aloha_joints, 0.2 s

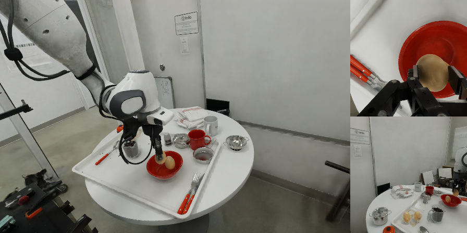R joints -17 28 2 -128 -1 157 26, 523 -140 137, 0 0 -100, 64 77 0, 41. Camera 139 -559 585, 70 55 -46, 56 -82 -14
[-0.300, 0.491, 0.033, -2.233, -0.026, 2.733, 0.461, 0.49]

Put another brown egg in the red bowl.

[-0.294, 0.579, 0.027, -2.190, -0.031, 2.778, 0.466, 0.01]
